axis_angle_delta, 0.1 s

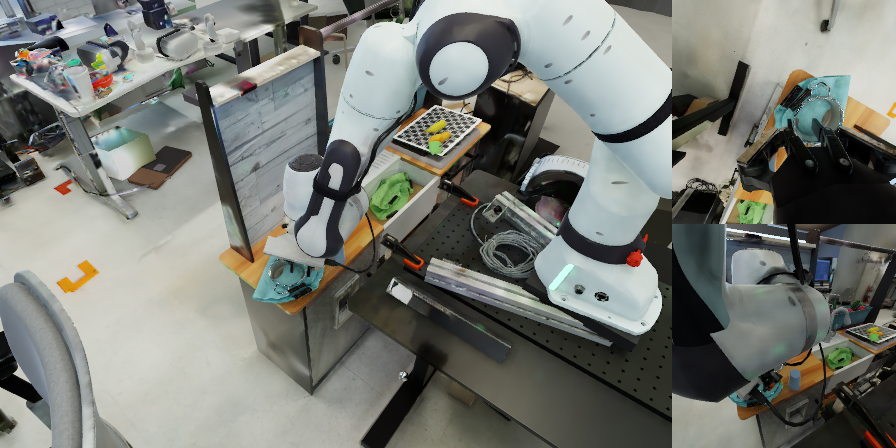R 514 265 55, 8 4 -100, 88 48 9, 37. Camera -13 716 898, 48 -53 -70, -74 -67 0

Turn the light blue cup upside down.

position: -1.0 -1.0 3.1; rotation: 0.19 0.24 0.95 20.9; gripper: 7.2
